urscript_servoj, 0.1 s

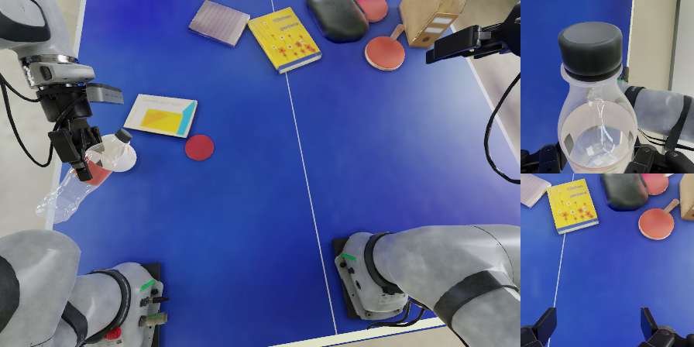R joints -6 -64 -5 -160 -1 123 -11, 344 -386 394, 47 -2 -88, 2 -100 3, 90. L joints -108 -17 109 -130 6 80 73, 259 323 202, -83 -10 -55, -54 -8 84, 62. Camera 57 19 706, 31 -10 -95, -13 -99 7
servoj([-0.1060, -1.1228, -0.0814, -2.7891, -0.0175, 2.1501, -0.1851]) # right
rq_move(0) # right
servoj([-1.8882, -0.3054, 1.9094, -2.2727, 0.0960, 1.3880, 1.2784]) # left
rq_move(78) # left

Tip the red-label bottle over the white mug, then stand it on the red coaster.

servoj([-2.0486, -0.5185, 2.1193, -2.0812, 0.2245, 1.2432, 1.0869]) # left
rq_move(192) # left
